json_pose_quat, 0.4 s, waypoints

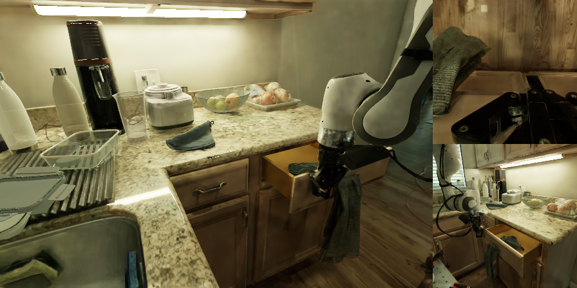R 403 136 -96, -1 0 -100, 19 98 -1, 0. Camera 149 697 312, 76 -51 -40, -57 -82 -4
{"arm": {"position": [0.403, 0.136, -0.096], "rotation": [0.004, -0.093, -0.996, 0.002], "gripper": 0.000}}

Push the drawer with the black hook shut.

{"arm": {"position": [0.490, 0.122, -0.104], "rotation": [-0.051, -0.101, -0.994, 0.008]}}
